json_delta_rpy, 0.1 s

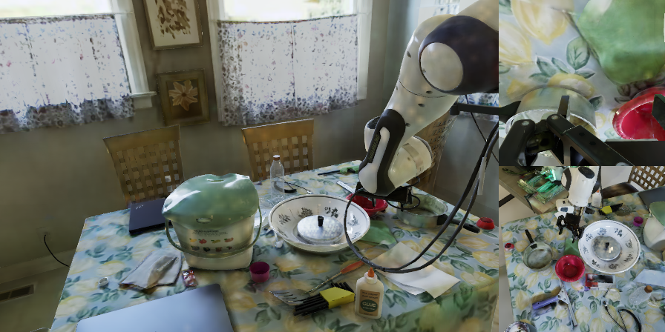R 442 -390 102, 0 -40 -92, 99 13 -6, 82. Camera 160 554 629, 64 -68 -37, -75 -66 -7

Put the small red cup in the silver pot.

{"arm": {"position": {"x": -11.4, "y": -8.5, "z": -0.7}, "rotation": {"roll": -0.4, "pitch": 0.1, "yaw": -1.9}, "grip": 0.92}}
